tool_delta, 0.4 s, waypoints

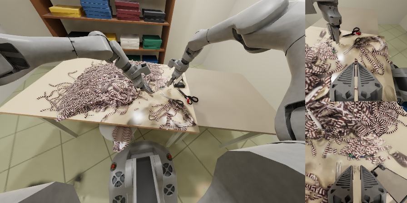R 194 532 635, -20 97 13, 61 2 79, 29. L 30 474 469, 58 81 8, 14 0 -99, 7. Base. Head -10 51. Camera 592, 7 77 63, 100 -9 0

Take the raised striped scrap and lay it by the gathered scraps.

R533450510520527479501 L500500500500500500496 E500500
